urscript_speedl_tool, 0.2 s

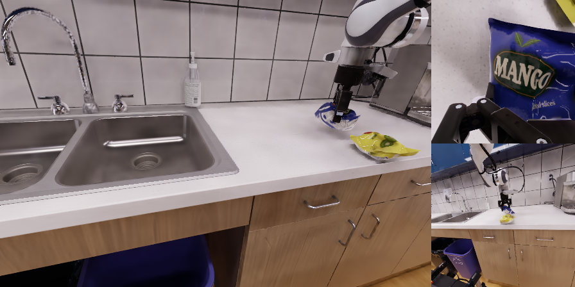R 412 220 667, -1 100 -1, -38 -1 -92, 82. Camera 469, 2 45 89, 100 -5 0

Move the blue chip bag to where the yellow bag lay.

speedl(in_tool([-0.040, 0.053, 0.000, 0.00, 0.00, 0.00]), a=5)
rq_move(15)
